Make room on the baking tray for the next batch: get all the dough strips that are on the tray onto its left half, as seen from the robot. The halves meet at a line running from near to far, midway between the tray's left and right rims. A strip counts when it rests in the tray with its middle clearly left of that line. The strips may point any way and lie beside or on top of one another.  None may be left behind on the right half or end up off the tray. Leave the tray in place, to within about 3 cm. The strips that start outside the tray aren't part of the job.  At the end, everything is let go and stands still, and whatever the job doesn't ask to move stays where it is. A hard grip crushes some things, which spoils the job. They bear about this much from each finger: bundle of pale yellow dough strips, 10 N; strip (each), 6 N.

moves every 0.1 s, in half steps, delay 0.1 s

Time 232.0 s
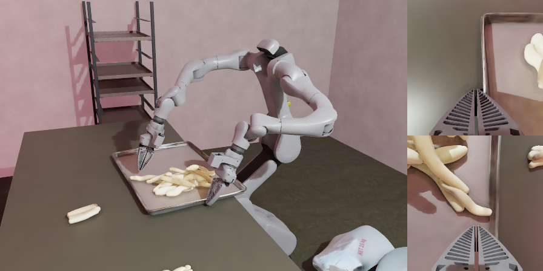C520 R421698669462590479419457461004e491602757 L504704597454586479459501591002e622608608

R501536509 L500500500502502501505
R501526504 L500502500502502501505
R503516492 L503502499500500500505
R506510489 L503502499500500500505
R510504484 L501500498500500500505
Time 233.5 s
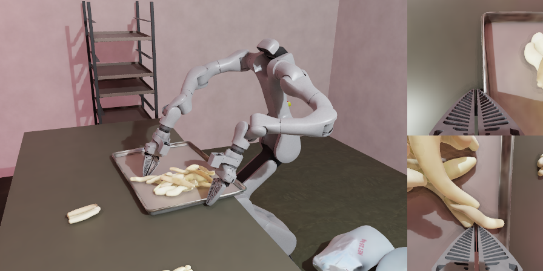C520 R428705662461590480419456462004e497609749 L504704598454587479459501591002e622608608

R509502493 L498498499500500500505
R509502493 L500500500500500500505
R512502491 L500500500500500500505
R513502488 L498498499500500500505
R513502488 L498498499500500500505
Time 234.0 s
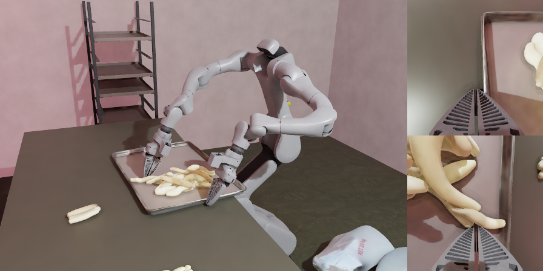C520 R429705660460590480419456462004e498609748 L504704598455587479459501591002e622608608

R512502491 L500500500502500501505
R508502494 L500500500502500501505
R507502498 L498500499500500500505
R505502498 L498498499500500500505
R505502498 L498498499500500500505
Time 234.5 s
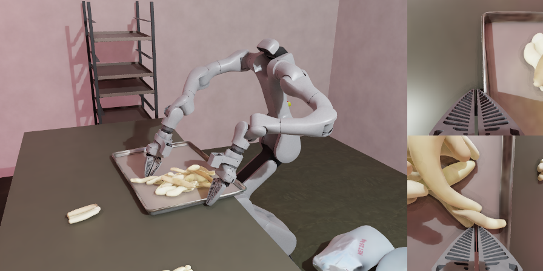C520 R430705659460590480419456462004e498609747 L504705598455587479459500591002e622608608

R504502499 L500498500500500500504
R504502499 L500498500500500500504
R504502499 L498498499500500500505
R510504491 L498498499500500500505
R516504484 L498498499500500500504
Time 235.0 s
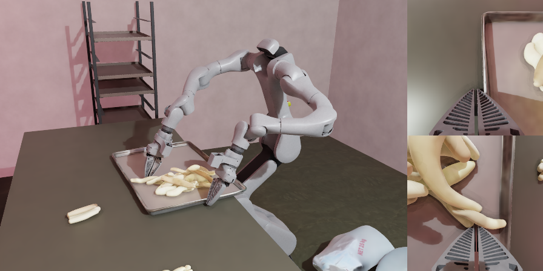C520 R430705659460590480419456462004e499609746 L504705598455587479459501591002e621608608

R520504479 L498498499500500500504
R522504478 L498498499500500500505
R516504484 L498498499502500501505
R515504488 L498498499501500503505
R507494511495500496500 L505486493499502502505
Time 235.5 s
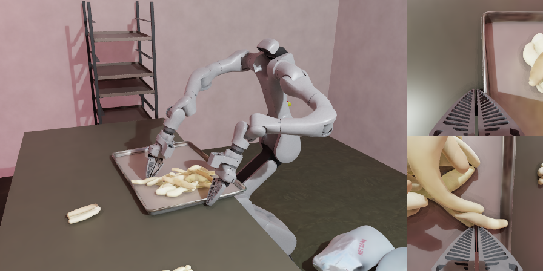C520 R432705655460590480419455462004e500610745 L504705598455587479459500591002e621607608

R500486530491500495500 L509474486500502500505
R492478554491502495500 L516468484
R485468562492502499500 L519466483
R490462564492502499540 L524464487498500499540
R495460568492504497540 L527464490496500499540
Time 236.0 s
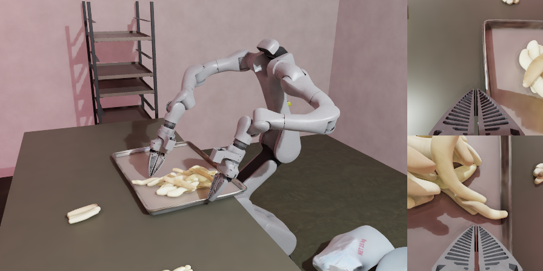C520 R435701662464589473418456464013e492608759 L506697596454586481459499591012e625604608

R505454572492504497540 L531464496499500497540
R510450574492504499540 L532460499499500497540
R517446578492502499540 L534456499498500499540e532470507
R522444582492502499540 L537456504498500499540e533464507
R517454565494504500537 L535474510499500497538
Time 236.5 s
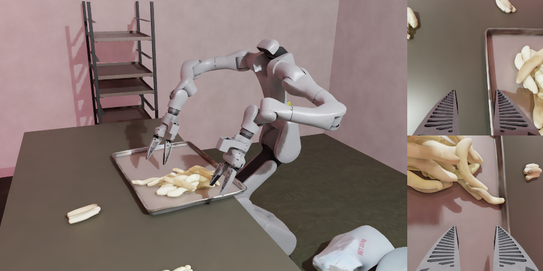C520 R441689677467588466416456467091e488604781 L513685596453586480459499591089e632601610

R509470548498504499522 L526484505499500497523
R507480534498502499508 L517486500499500497509e512474502
R505480527 L512486496e509466499
R502484524 L511492500
R500486519 L506492500
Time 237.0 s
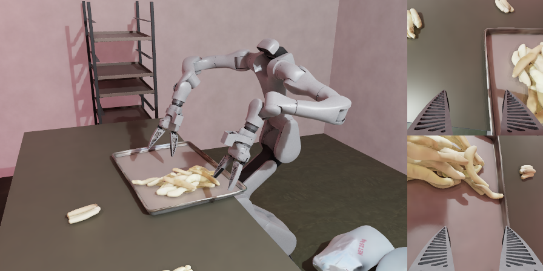C520 R446682686468587463416456469120e488602793 L518681598455587480460500591119e636595611

R497490516498502499500 L503490497
R497490514 L505490493e508478501
R500492511 L505490493e508474501
R503492510 L505496498
R498492512e499482510 L503494497
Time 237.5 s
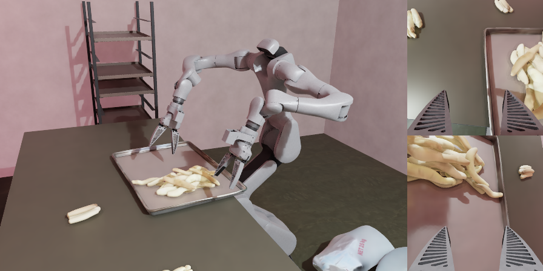C520 R447680688468587462416456470120e488601797 L519679598455587480460500591119e637592611

R496492511e497480508 L499492496
R494494506 L501494492
R495498502 L499494491e504488501
R497502503 L499494491e502488501
R497502503 L498498493
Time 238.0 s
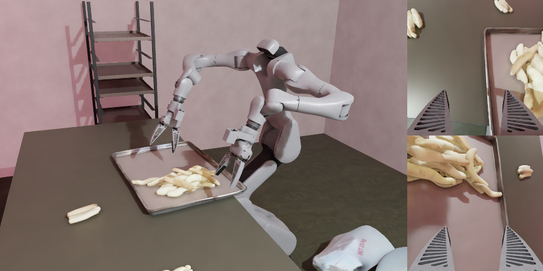C520 R447679689468587462415456470120e488598797 L520679599455587481460499591119e637591611

R498502506 L496496492
R497502503 L496496492
L498498495
hold
hold
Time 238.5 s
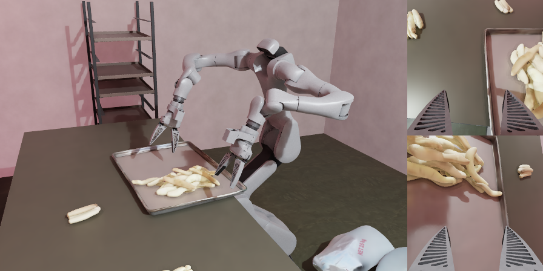C520 R447679689468587462415456470120e488598798 L519678598455587480460500591119e637590611

hold
hold
hold
hold
hold
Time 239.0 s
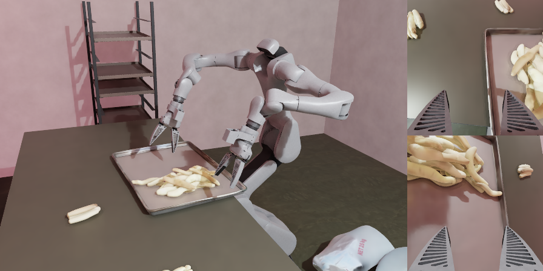C520 R447679690468587463415456470120e488598798 L519678598455587480459500591119e637590611

hold
hold
hold
hold
hold
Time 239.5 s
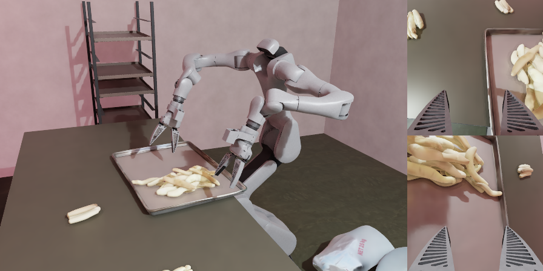C520 R447679690468587463415456470120e488598798 L519678598455587480459500591119e637590611

done
